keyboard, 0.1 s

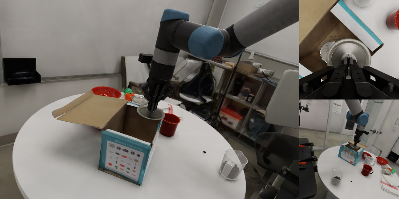R 74 291 613, 0 100 0, 86 0 50, 3. Camera 506, 9 40 91, 98 -22 0

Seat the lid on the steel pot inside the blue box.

> x3
